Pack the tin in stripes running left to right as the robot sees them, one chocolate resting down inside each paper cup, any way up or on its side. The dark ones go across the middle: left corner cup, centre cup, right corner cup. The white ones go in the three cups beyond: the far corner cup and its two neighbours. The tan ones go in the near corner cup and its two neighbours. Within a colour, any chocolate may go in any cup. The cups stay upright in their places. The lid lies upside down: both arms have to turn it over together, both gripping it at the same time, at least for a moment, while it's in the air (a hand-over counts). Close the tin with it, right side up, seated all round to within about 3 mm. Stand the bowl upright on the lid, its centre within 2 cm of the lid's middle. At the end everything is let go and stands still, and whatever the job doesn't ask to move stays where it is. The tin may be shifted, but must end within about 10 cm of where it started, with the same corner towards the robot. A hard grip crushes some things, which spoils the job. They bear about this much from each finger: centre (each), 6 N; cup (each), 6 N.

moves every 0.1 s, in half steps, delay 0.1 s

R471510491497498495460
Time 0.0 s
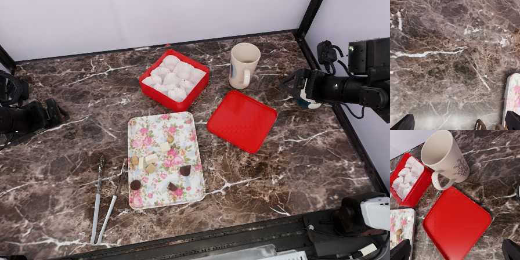C561 R565634361456568558588546513096 L402648337512588546591471531095

R442520481496494491460
R401534466491492482463
R375546459490490478487
R365550459489494474492
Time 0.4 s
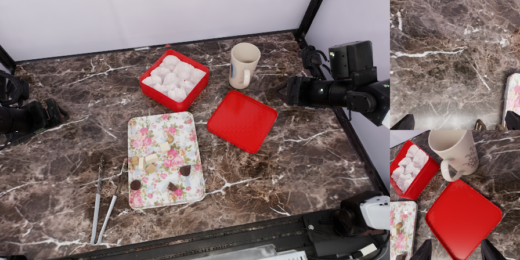C561 R551639355456574551590540519045 L402648337512588546591471531095

R364544465493498472500
R361532473495502473500
R361528471497502473500
R361532469495502473500
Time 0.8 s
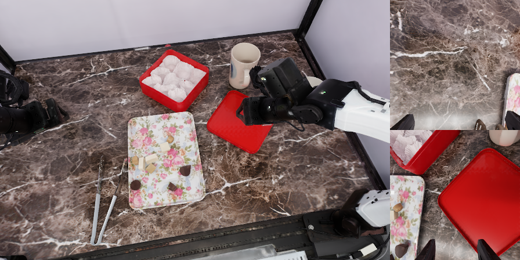C561 R526648346464584541593527526044 L402648337512588546591471531095

R364536463495500471500
R367540462493500470500
R371540458493498470500
R384538459493498472500
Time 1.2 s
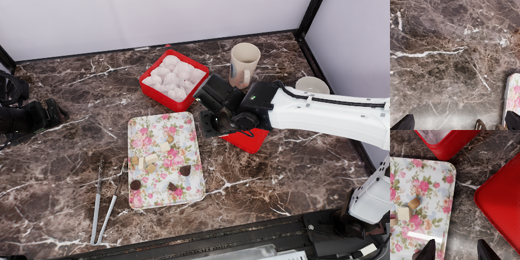C561 R501656340473589536594516531044 L402648337512588546591471531095

R397538461493498472500
R417538465493498472500
R430538469492498474500
R453542477494500477500
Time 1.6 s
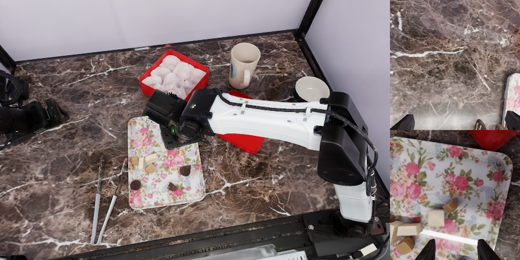C561 R481662335481593531594508534044 L402648337512588546591471531095

R469544482496500479500
R490540490497500481500
R498534498501500486500
R506520499502502490500
